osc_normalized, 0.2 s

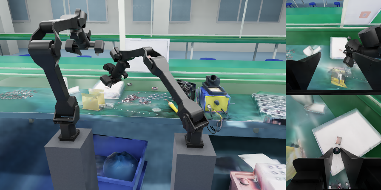R 445 185 71, 30 51 -80, 87 -50 1, 17. L 352 261 273, 74 3 -67, 3 -100 -1, 86. Camera -655 -105 462, 92 8 -38, 8 -100 0

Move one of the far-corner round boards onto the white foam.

[0.003, 0.001, -0.047, -0.003, 0.013, 0.002, 0.72, 0.000, 0.000, 0.000, 0.000, 0.000, 0.000, -1.00]
